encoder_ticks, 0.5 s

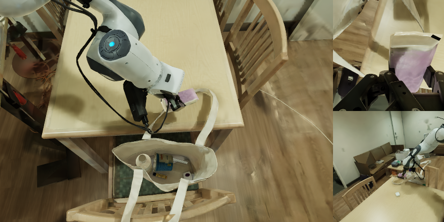R joints -43 64 18 -82 9 167 -51, 707 -363 117, 47 2 -88, -9 100 -3, 45. Camera 560 -702 740, 13 44 -89, 96 -27 1
1560,2773,2248,1112,2152,3943,1468,45

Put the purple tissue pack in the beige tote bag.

1547,2806,2201,1193,2192,3940,1546,4
